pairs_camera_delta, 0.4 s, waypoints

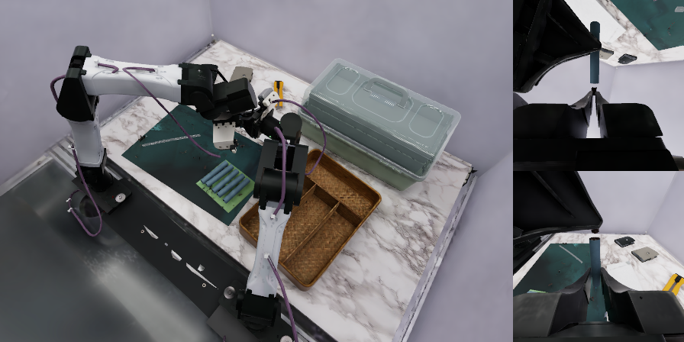R -47 -168 914, -81 -55 21, 58 -70 40, 17. L -70 -209 848, 19 -16 97, -98 7 21, 4. Camera 831, 0 -52 -85

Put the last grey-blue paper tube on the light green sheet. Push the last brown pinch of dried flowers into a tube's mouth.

R: position x=+0 y=+0 z=+0 rotation rx=+0.0 ry=+0.1 rz=+0.5 grip=-7 | L: position x=+3 y=+8 z=+9 rotation rx=-0.4 ry=-1.3 rz=+0.1 grip=-4
